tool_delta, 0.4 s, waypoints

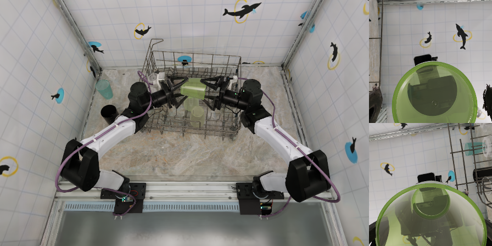R 47 628 499, -90 3 43, -3 99 -14, 82. L -20 628 508, 91 -2 42, -1 -100 -2, 95. Camera 954, -3 87 49, 100 4 0

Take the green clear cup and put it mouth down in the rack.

R496502502499499501459 L501500503501500499501
